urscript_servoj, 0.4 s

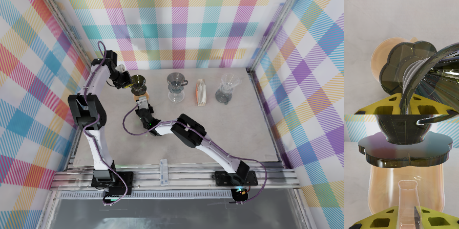R joints 57 157 106 43 40 5, 451 193 51, 95 28 -12, 29 -96 1, 13. L joints -1 124 116 -61 17 -23, 502 252 154, 33 -30 -90, 26 -88 39, 4. Camera -108 0 854, 50 1 -87, -1 -100 -1
servoj([0.9951, 2.7404, 1.8518, 0.7474, 0.6977, 0.0827]) # right
rq_move(220) # right
servoj([-0.0141, 2.1610, 2.0265, -1.0691, 0.3002, -0.3961]) # left
rq_move(243) # left

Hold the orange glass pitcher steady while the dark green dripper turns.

servoj([0.9949, 2.7397, 1.8510, 0.7477, 0.6999, 0.0910]) # right
rq_move(255) # right
servoj([-0.0893, 2.0347, 1.8027, -0.9102, 0.1160, -0.8335]) # left
rq_move(255) # left
